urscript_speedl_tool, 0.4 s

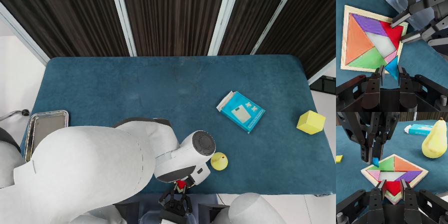R 39 840 30, 28 42 86, 95 -1 -30, 27. L 20 808 108, -21 98 -6, -76 -20 -62, 22. Camera 866, -1 91 40, 100 1 0

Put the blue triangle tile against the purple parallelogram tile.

speedl(in_tool([0.000, 0.000, 0.000, 0.00, 0.00, 0.00]), a=5) # right
rq_move(175) # right
speedl(in_tool([0.051, 0.004, -0.003, -0.13, 0.00, -0.14]), a=5) # left
rq_move(255) # left
